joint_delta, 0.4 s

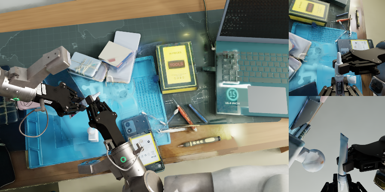R joints 26 28 -82 -104 -121 53 41, 432 25 144, 96 26 13, -26 54 80, 18. L joints -103 38 123 -81 -73 15 -58, 432 58 128, -19 -68 -71, -97 2 25, 15. Camera 136 -36 969, 31 -8 -95, -25 -97 0

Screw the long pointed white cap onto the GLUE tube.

R468484531512492480480482 L500500500500501500499485
